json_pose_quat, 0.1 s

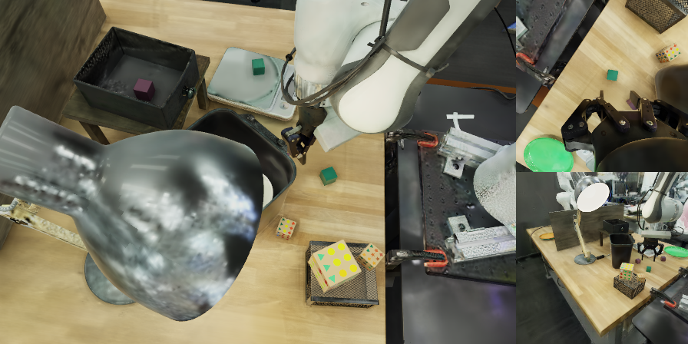R 362 -43 55, -12 11 -99, 80 60 -2, 62. Camera 439 331 691, 4 -44 -90, -99 -13 2
{"arm": {"position": [0.362, -0.043, 0.055], "rotation": [0.077, -0.447, -0.891, -0.025], "gripper": 0.062}}

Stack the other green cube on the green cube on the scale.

{"arm": {"position": [0.340, -0.034, 0.066], "rotation": [0.060, -0.479, -0.876, -0.020]}}
